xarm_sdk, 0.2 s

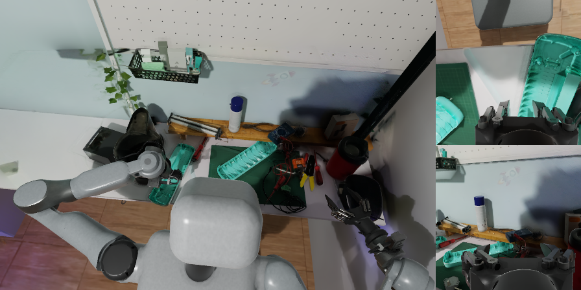R 294 -446 278, 88 39 -26, 40 -92 -2, 89. L 387 161 80, 26 -17 -95, 7 98 -16, 42. Camera -114 -40 1119, 56 3 -83, 9 -100 2
right.set_servo_cartesian([294.3, -446.4, 278.3, -176.4, -74.9, 20.1])
right.set_gripper_position(850)
left.set_servo_cartesian([387.4, 161.4, 80.5, -170.5, 15.8, 178.3])
left.set_gripper_position(398)

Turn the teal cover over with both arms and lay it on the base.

left.set_servo_cartesian([399.6, 158.4, 79.6, -174.5, 17.9, 173.1])
left.set_gripper_position(378)
